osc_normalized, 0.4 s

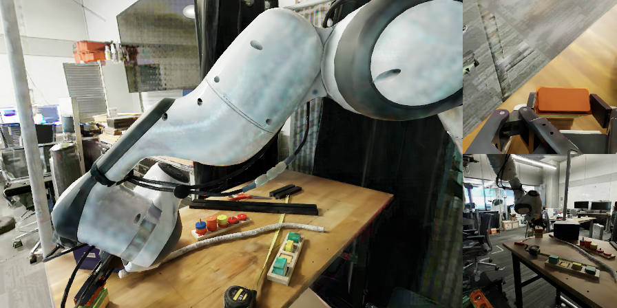R 645 394 66, 47 44 -77, 69 -72 1, 63. Camera 93 461 471, 71 -65 -25, -68 -73 -5

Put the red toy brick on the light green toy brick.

[0.003, 0.001, -0.008, 0.000, 0.000, 0.000, 0.42]
